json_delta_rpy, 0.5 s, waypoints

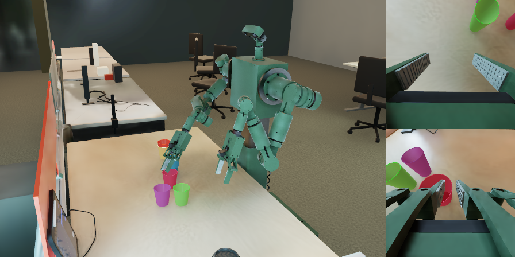R 566 107 91, 61 39 -69, 42 -90 -13, 25. L 398 428 163, 29 -1 -96, -3 -100 0, 85. Camera 983 1680 902, -32 -88 -34, -94 34 0

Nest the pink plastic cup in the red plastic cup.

{"right": {"position": {"x": 1.7, "y": 1.0, "z": -5.4}, "grip": 0.00}}
